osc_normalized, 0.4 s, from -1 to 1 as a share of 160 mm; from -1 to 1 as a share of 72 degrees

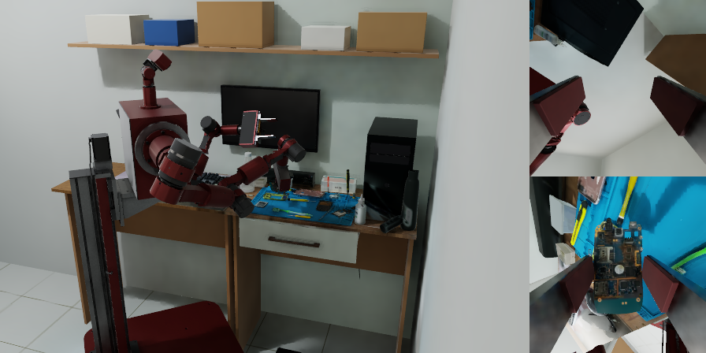R 538 119 95, 16 51 -85, -14 -84 -53, 51. L 547 215 330, 68 -71 15, 31 47 83, 68. Camera -252 -1654 848, 35 87 -34, 93 -38 0

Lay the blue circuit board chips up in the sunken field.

[0.118, -0.040, -0.286, -0.360, -0.266, 0.059, 0.13, 0.000, 0.000, 0.000, 0.000, 0.000, 0.000, -0.47]
